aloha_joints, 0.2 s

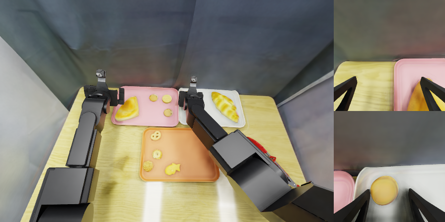R joints -21 1 32 -59 -21 -30 25, 651 -96 17, 76 -4 -65, -6 -100 -2, 59. L joints 7 -8 0 86 0 0 -35, 614 262 109, 85 8 -52, 1 -99 -14, 99. Torso joints 34. Base. Camera 215 25 615, 50 -2 -86, 0 -100 2
[0.114, -0.134, -0.009, 1.506, -0.005, 0.002, -0.605, 0.99, -0.365, 0.013, 0.563, -1.036, -0.361, -0.528, 0.436, 0.59, 0.034, 0.000, 0.000, 0.000]

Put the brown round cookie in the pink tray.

[0.114, -0.134, -0.009, 1.506, -0.005, 0.002, -0.605, 0.99, -0.365, 0.015, 0.565, -1.036, -0.358, -0.529, 0.437, 0.60, 0.034, 0.000, 0.000, 0.000]
